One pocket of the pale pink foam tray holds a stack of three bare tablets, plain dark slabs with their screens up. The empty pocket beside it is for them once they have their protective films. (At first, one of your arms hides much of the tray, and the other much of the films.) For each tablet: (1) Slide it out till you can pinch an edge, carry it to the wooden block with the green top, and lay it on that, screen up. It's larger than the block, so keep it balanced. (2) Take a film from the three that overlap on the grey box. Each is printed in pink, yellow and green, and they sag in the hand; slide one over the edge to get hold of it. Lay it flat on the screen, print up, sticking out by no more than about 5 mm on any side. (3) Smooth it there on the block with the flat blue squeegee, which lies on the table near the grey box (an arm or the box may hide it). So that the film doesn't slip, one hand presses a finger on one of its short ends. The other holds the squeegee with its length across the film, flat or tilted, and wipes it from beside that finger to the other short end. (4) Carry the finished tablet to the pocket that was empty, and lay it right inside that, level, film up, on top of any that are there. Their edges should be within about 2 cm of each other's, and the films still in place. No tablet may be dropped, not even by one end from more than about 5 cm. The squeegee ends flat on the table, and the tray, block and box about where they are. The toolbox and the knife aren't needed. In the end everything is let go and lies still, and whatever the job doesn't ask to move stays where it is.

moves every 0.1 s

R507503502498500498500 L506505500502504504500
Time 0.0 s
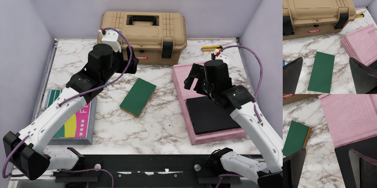C561 R558682364494562578596526487086 L487659380539530587592476468087

R514506504496500497500 L513510501504507507500
R533513506492500494487 L529523501510517517494
R550518508488500492487 L544532501516525524494
R562520505486498492480 L555538498522532530490
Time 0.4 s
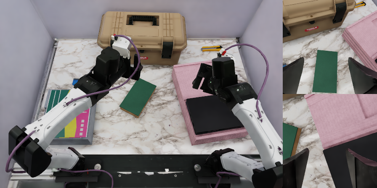C561 R569687366500569572596520480073 L494669379546533582588491454081

R564520501484495493489 L560537496528536532494
R561516496486492496483 L559530492534538531491
R558511493488491499489 L558524489538539529495
R556507488491490502482 L556520484541539526491
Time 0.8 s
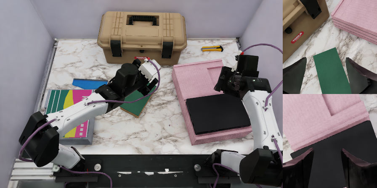C561 R592695364505581559596513474053 L511686374564535569562529427072

R555505485493490504489 L555518480543539524495
R553502481496490506482 L552517474546538521491
R551501479499491508489 L550515469547538519495
R542504480502491508486 L547512463549538516491
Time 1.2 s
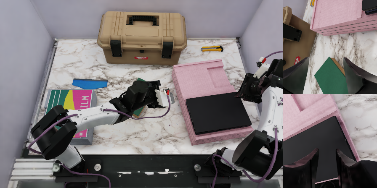C561 R612699357500585552594518472034 L525700364580532551521565427063

R534507482505491507493 L545508459550538514495
R516515491505491505494 L540505453552538510491
R504523497505491503500 L536504448552537508495
R496523502504492503500 L532502450549533504493
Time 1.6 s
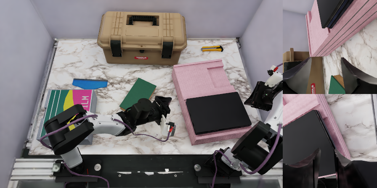C561 R619705351494585553594523475028 L535710349591529531485590458054

R497515505504494501500 L530499453545530501500
R501503509505496499500 L531497470535521498500
R502498509505497499500 L530498484525514496500
R501498507504498500500 L527496496516508494500
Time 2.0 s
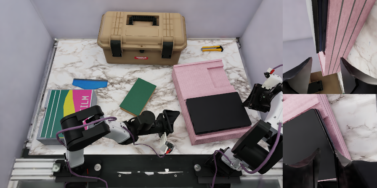C561 R619708352492584554595523477028 L541717338595527518474596489052

R499498506504498500500 L525493502510504493500
R499499505503498500500 L521482504508502492500
R499499505503498500500 L517476503506502492500
R499498504503498501500 L513477502505501493500
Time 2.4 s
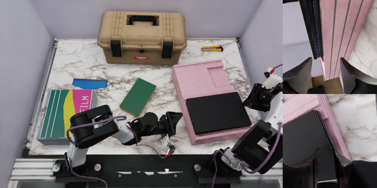C561 R619708353492583555595524478028 L544719339595526517475597494052

R499499503 L511479503504501494500
L510480502504501494500
L510481502504501494500
L509483502503501494500
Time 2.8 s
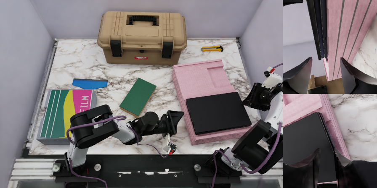C561 R618707354491582557595525480028 L546716339596522517478597496052

L506489501502501496500
L502495500
hold
L499503499
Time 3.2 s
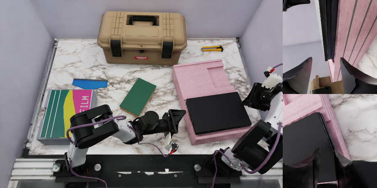C561 R618707354490582557595525480028 L547713339597519517481598498052

L499503500
L499503500
L499503500
L499503500
L499503500
L499503500
L499503500
L499503500
L499503500
L499502500
L499502500
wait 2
R500504499
R501508499
R501510500
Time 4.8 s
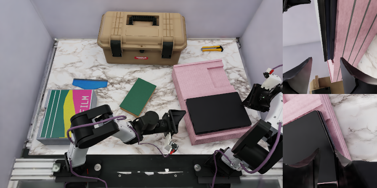C561 R618709353490582556595525480028 L547714339597519516481598498052

R502509502
R503508503
R503507503
R503508504
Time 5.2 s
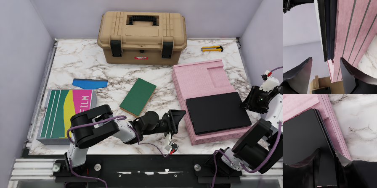C561 R618712352489583555594526479028 L547714339597519516481598498052

R503507504
R503508504
R503509504
R503509504
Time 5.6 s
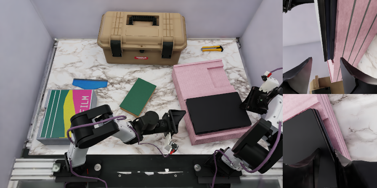C561 R618713352489582556594526479028 L547714339597519516481598498052

R503508504
R495508501
R486508499
R478508497
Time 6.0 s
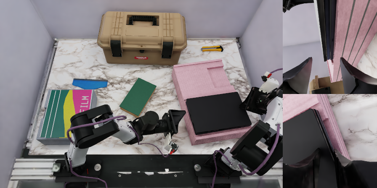C561 R617713352492581558595524480027 L547714339597519516481598498052

R470508495
R463509493496500503500
R459509490495500505500
R452509487494500509500
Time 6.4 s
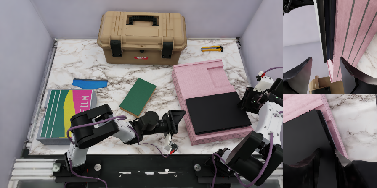C561 R614712353501579561597514481028 L547714339597519516481598498052

R449509485494500512500
R454510484493501513500
R459509483493501513500
R463509483493501512500
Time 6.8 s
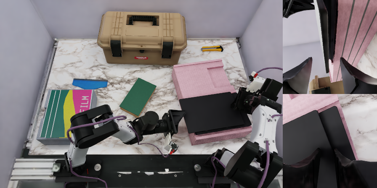C561 R608712353500579561597515481028 L547714339597519516481598498052

R463509482492501512500
R464509482492500512500
R466509482492500512500
R468509482492500511500
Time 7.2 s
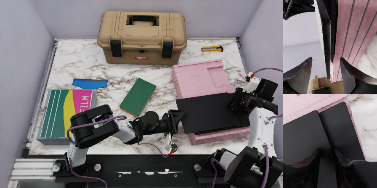C561 R604712352499579561597516481028 L547714339597519516481598498052

R468509482493500511500
R468509482493500511500
R472509483493500510500
R475509484492500510500
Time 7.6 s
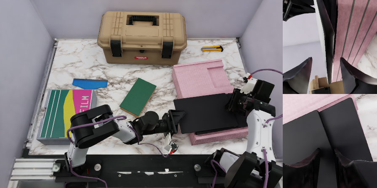C561 R601712352499579562597517480028 L547714339597519516481598498052

R477509485492500510500
R478509485492500510500
R478509485492499510500
R478509485492499510500
R478509485492499510500
R478508486493499510500
R478508485493499510500
R478509485492499510500
R489503491492499510500
R500497496492499510500
R504483498493499510500 L501500502
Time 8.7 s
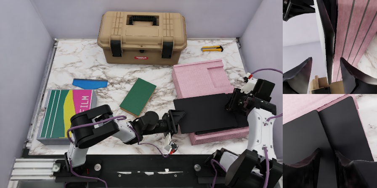C561 R601713351495581559596521479028 L547714339597519516481598498052

R505466500496498507500 L501501504500501500500
R507457502499498502500 L501501506500502500500
R500448506504494498513 L502500504500502500479
R494449508505492497513 L502499505500502500479
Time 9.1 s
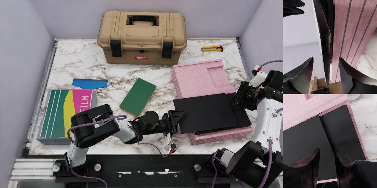C561 R604702353493581558595523479035 L547715339597520515480598497039

R488451508505491496510 L502497504501501499484
R489463506504492497500 L503496503
R487463509506491495517 L503495504
R487462510507490494517 L503495504
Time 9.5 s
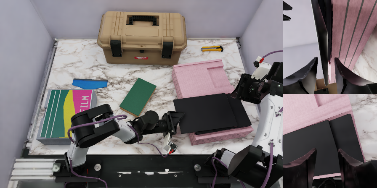C561 R602691356492579561597520487050 L547716339597521514479598497031

R485453514509488492513 L503494504
R489459513508490493500 L503493504
R490459513509491492518 L504492502
R490461512508490492517 L503493501
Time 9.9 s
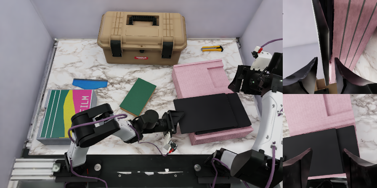C561 R598680360490574567599515498067 L547715340597520514480598497031

R487454515510489490513 L502495500
R491459513509491491500 L501498500
R491459512509491491512 L501498500
R492460512508492491512 L500498500
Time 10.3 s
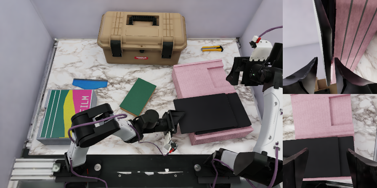C561 R595669365488569572599508509080 L548715340597520514480598498031

R493464510507493492509
R494472507506495493500
R497483501504497495500
R499489500502499496500 L500500500500500500469
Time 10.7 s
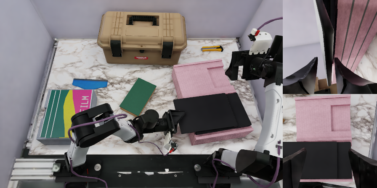C561 R594664367487566574599503514084 L548714340597519514481598498031

R499490500502499497500 L500500500500500500469
R499489501503499497500 L500500500500500500479
R499489501503499497500 L500502499499500501487
R499488501503499497500 L500502499499500501487
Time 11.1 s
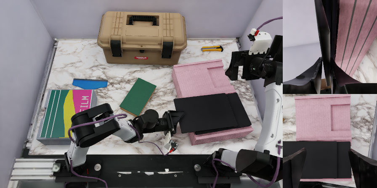C561 R594663367487566574599502515084 L548714340597518514482598498013

R499490501503500498500 L500503499499500501487
R500493500 L499492499500500498490
L498483499500500495490
L498477499501500493490
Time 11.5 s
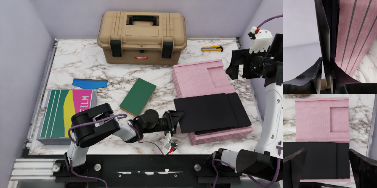C561 R594661367488565575599500515084 L548714340597518514482598498013

L498476499501500493490
L497472499501500491490
L497470498501501491490
L496470498501501491490
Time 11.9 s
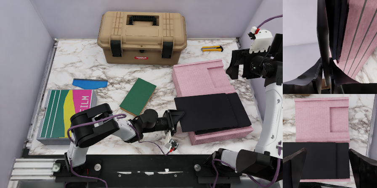C561 R594661367488565575599500515084 L548711340598515515485599499011

L496472498501501491490
L495474498501500492491
L495472498501500491491
L495472498501500491491
L495470498501500491491
L494467498502500490491
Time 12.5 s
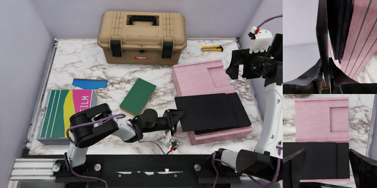C561 R594661367488565575599500515084 L548709340598513514487599499010

L494468498502500490491
L494469498502500490491
L494471499502500491491
L494472499502500491492
L494472498502500491492
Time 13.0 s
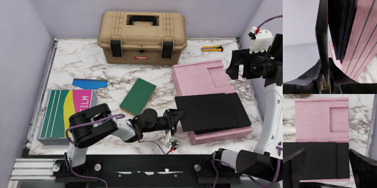C561 R594661367488565575599500515084 L548708340598512514488599499009

L494472499502500491492
L495473499502500491492
L499474500502500492492
L501475501503500492492
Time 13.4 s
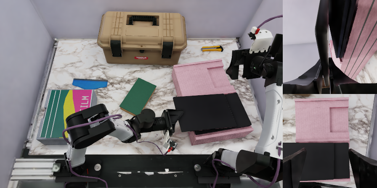C561 R594661367488565575599500515084 L546708339598512514489599496009

L502476501504500492492
L502477501504500493492
L502479501505500493492
L502480502504500494492
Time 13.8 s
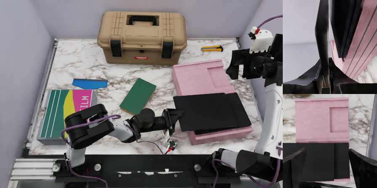C561 R594661367488565575599500515084 L546705339599509514491600497009

L502484501504500494492
L502489501503500496492
L502494501
L502498501
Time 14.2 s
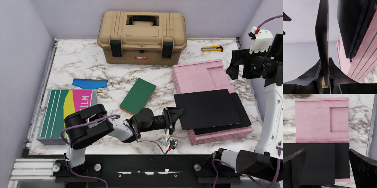C561 R594661367488565575599500515084 L546702340599504514496600499009

L502501501
L502503501
L502502501
L502502501
L502502501
L502502501
L501502501
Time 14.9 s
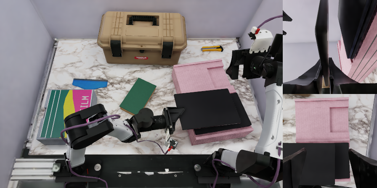C561 R594661367488565575599500515084 L547701340599503514497600500009

L501503501
L501504500
L500505500
L500505500
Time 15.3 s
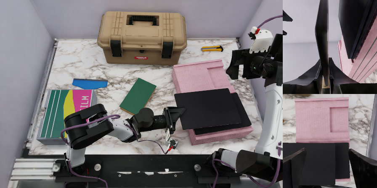C561 R594661367488565575599500515084 L547701340599503514496600500009

L500504500
L500504500
L500503500
L500502500
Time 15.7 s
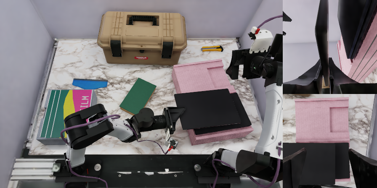C561 R594661367488565575599500515084 L547701340599504514496600500009

L500502500
L492501499
L484500498
L468499498499497501492
L452498496499494501492
L442495500499487501492
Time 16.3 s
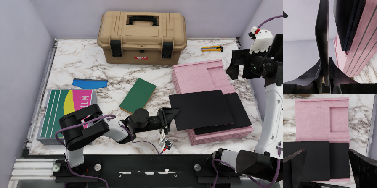C561 R594661367488565575599500515084 L539703340598507516493600498009

L441491506500481499492
L442494513500474500492
L440501517499470501492
L437506519498468502492
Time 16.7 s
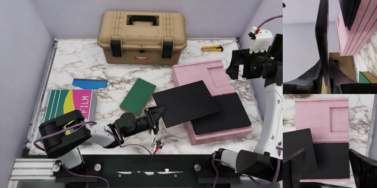C561 R594661367488565575599500515084 L524700343593506536494600498009

L436509519497467503492
L436510517496468503492
L437511515496468503492
L436513515495468503492
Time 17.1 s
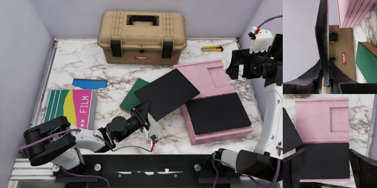C561 R594661367488565575599500515084 L509699348579507561493600497009

L434515514495468503492
L436519513494469504492
L437523512494470504492
L449532509493476505492
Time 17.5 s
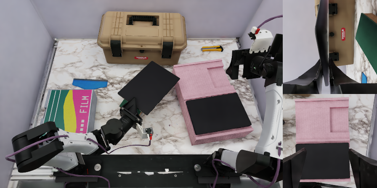C561 R594661367488565575599500515084 L495699352561508579494600494009

L458540506492481506492
L470546503491487506492
L478549500491491506492
L484540498493494504492
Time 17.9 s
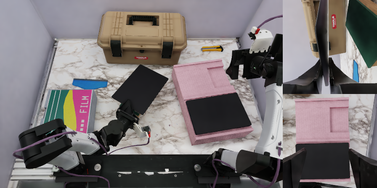C561 R594661367488565575599500515084 L489708354551517584489599487009

L485529497495496502492
L486516497497496499492
L487509497498496498492
L487510497498496499492
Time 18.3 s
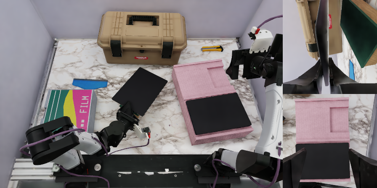C561 R594661367488565575599500515084 L489711354551517584490598486009

L486512497497496501492
L486513497497496501492
L486514497497496502492
L487512497498496502492
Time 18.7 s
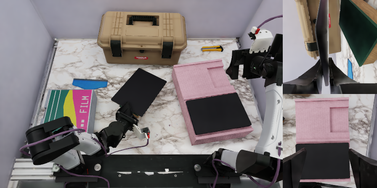C561 R594661367488565575599500515084 L488712353550518585490598484009

L490509498498497502492
L495505500
L498501500
hold
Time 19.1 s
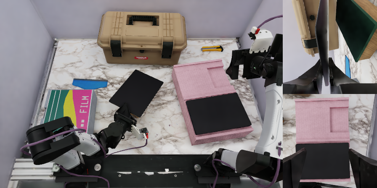C561 R594661367488565575599500515084 L486714353548520586490598483009

hold
L501504499
L502508498501500501492
L502512498
L501513498
L501509498
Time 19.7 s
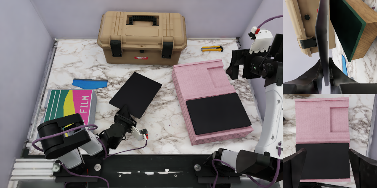C561 R594661367488565575599500515084 L485719353546522586487597482009

L503504499502501497492
L503504499502501498509
L502505498
L501506497501501499514
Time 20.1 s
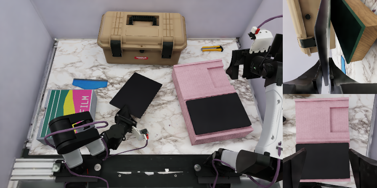C561 R594661367488565575599500515084 L485719354546518587492598484011

L501511496499501501505
L500519494496502505514
L500526493492503508506
L500526493492503508507
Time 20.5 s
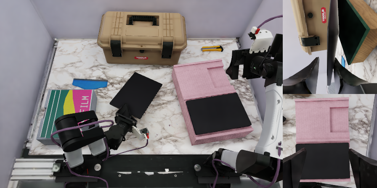C561 R594661367488565575599500515084 L486719354546515588495599485026

L499530493490503510512
L499532492489503511512
L499535492488503512509
L499535492488504513500
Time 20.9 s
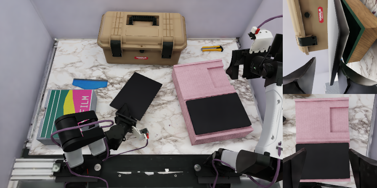C561 R594661367488565575599500515084 L485721354545518587495598482038

L500534492488504512507
L500534492488504512507
L501532492489504511506
L501529492490504511500
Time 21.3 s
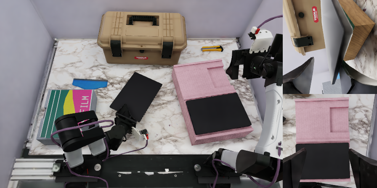C561 R594661367488565575599500515084 L485723353545523587492597479044

L502526493491504510500
L502525493491504510500
L502524493492504509500
L503523493492504509500
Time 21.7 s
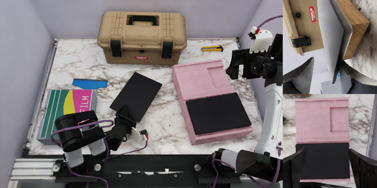C561 R594661367488565575599500515084 L484725353544525586490597477045

L502520494493504508500
L502518495494504508500
L501514496495503506500
L500511497496501505500
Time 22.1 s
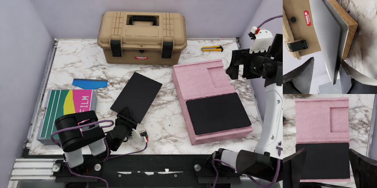C561 R594661367488565575599500515084 L486728352546530583486595473045

L498507498498500504500
L496507499498500504500
L494507499499499504500
L495505500499499503500
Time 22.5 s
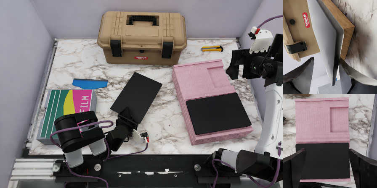C561 R594661367488565575599500515084 L486729352547532583485595472045

L496504499
L495503500
L496502500
L497502500
L497501499
L497501500
L497501500
L497501500
L497501499
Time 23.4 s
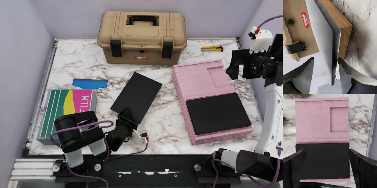C561 R594661367488565575599500515084 L486729351546533582483595472045

L498501499
hold
hold
hold
